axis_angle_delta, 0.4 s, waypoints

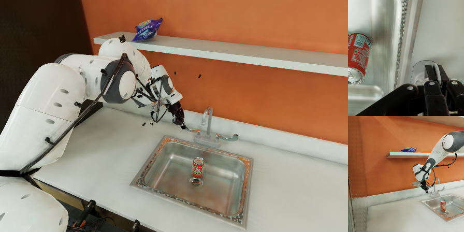R 730 -91 83, 5 -42 -91, 99 14 -2, 6. Camera -71 -377 731, 76 32 -56, 39 -92 0

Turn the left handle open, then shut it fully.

position: 0.5 0.1 0.1; rotation: 0.39 -0.81 0.43 1.1; gripper: 3.5
